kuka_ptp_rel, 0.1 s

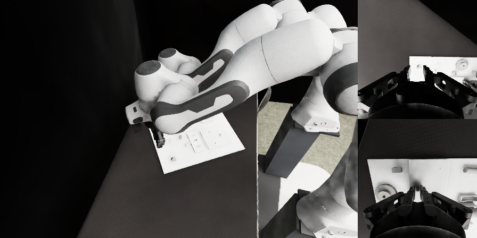R joints 28 43 -17 -94 15 133 16, 660 -85 44, -2 -1 -100, -83 -56 2, 11. L joints -15 20 11 -108 -4 127 -82, 621 207 186, -1 0 -100, 58 -81 -1, 32. Camera 407 676 890, 18 -63 -75, -96 -27 0

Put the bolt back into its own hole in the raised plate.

R: PTP_REL {A1 0.21, A2 0.04, A3 -0.17, A4 0.01, A5 -0.19, A6 0.00, A7 0.29}
R: GRIP(0.0)
L: GRIP(32.2)
